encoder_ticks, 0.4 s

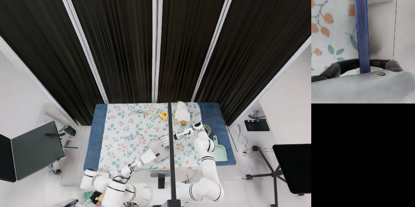R joints 72 -102 -28 -22 -127 82 16, 387 -55 52, 17 0 -99, -41 91 -7, 8, tips 0 104 110, -13 116 137, -19 85 83, -35 87 75, -51 85 66. L joints -21 -101 -6 -80 126 63 35, 271 41 82, 22 -49 -85, 35 -77 53, 51, tips 2 88 128, 16 130 144, 24 79 93, 38 81 81, 52 81 67. Camera -86 48 1362, 54 -1 -84, -1 -100 1
2871,890,1727,1798,600,2982,2236,8,0,104,110,-13,116,137,-19,85,83,-35,87,75,-51,85,66,1812,898,1981,1137,3476,2761,2446,51,2,88,128,16,130,144,24,79,93,38,81,81,52,81,67

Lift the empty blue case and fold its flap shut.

2811,829,1736,2023,615,3133,2348,8,0,104,110,-13,116,137,-19,85,83,-35,87,75,-51,85,66,1798,821,1985,1255,3481,2782,2419,57,2,88,128,16,129,144,24,79,93,38,81,81,52,81,67
